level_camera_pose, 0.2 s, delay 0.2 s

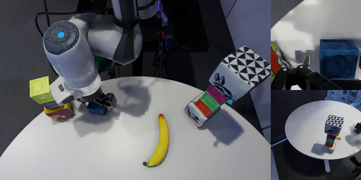R -138 586 233, 0 100 0, 98 0 -19, 88. Camera 615, 0 89 45, 100 0 0
R465647308500600500598500481088

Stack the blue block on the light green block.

R466646309500600500598500481088
